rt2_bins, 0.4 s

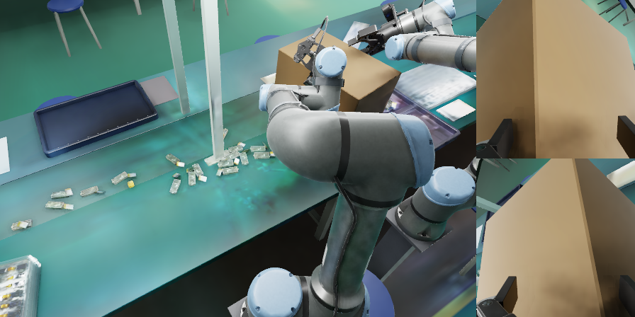R 559 -412 328, 55 60 -58, 4 -71 -70, 88. L 530 -235 325, 62 -52 -58, 6 -71 70, 88. Camera -161 495 956, 56 -33 -76, -50 -87 0

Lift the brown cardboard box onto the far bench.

0 135 127 128 128 128 128 0 135 127 128 128 128 128 0
